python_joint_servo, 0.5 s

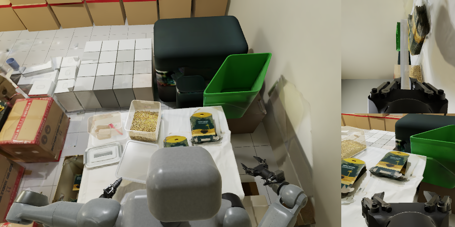R joints 84 -74 -86 117 4 -30 -79, 301 -447 217, 76 31 -57, 39 -92 2, 89. L joints 5 -12 117 -97 29 15 -79, 257 290 130, 77 -63 -9, -8 6 -100, 19. Camera -81 -16 1346, 54 -1 -84, -5 -100 -2
right.servo_j([1.467, -1.293, -1.493, 2.046, 0.061, -0.516, -1.379])
right.gripper.move(0.089)
left.servo_j([0.094, -0.206, 2.039, -1.691, 0.513, 0.270, -1.379])
left.gripper.move(0.019)

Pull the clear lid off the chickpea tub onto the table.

left.servo_j([0.357, -0.386, 1.857, -1.481, 0.408, 0.273, -1.369])
left.gripper.move(0.000)
